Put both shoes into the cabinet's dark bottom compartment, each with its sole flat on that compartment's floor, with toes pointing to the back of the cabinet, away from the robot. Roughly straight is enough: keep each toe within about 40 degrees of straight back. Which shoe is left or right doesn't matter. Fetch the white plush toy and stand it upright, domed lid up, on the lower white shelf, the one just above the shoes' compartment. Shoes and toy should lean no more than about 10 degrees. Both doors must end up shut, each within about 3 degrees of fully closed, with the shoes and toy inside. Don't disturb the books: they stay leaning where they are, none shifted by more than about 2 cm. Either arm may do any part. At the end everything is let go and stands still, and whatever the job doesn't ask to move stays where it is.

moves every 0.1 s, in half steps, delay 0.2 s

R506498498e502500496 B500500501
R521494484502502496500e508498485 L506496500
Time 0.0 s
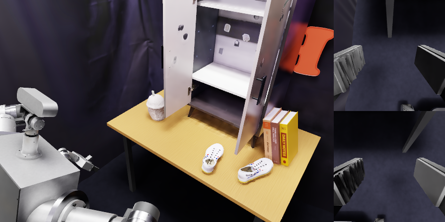C536 R552817405533585541577501437072e486742317 L384823535536584541576500435072e311740452 E500527

R546486470505502490500e515496466 L506496500
R567478455505502485500e526492451 L506498500
R582464442507504481500e532486437 L506498500
R597448431509502476500e539478423 L504498499
R605430426510500472500e547468411
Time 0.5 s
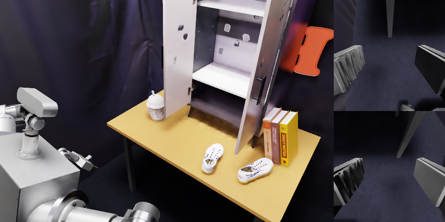C536 R569809396545577546576495435072e492738305 L384823535536584541576500435072e311740452 E500527

R606412423512498471500e550456403
R604388425512494468500e556440397
R597372431512492465500e561424396
R582356444511488464500e565408398
R559344461512484465500e569392405
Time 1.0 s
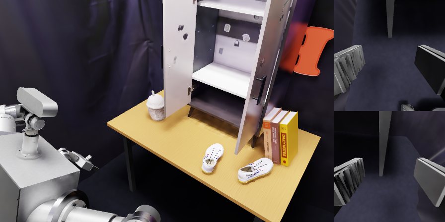C536 R595782380561555557575482437072e505725284 L384823535536584541576499435072e311740452 E500527

R537338481515480468500e569378418
R516342500514476474500e572366434
R493348519514474480500e575356453
R475366532514476485500e572356476
R457384545512474489500e574356499
